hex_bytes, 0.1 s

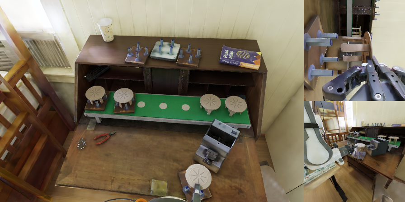R 143 832 235, 24 -5 97, -2 -100 -5, 5. Camera 947, -3 77 63, 100 4 0

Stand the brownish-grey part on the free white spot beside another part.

8037FE807800800800FF4
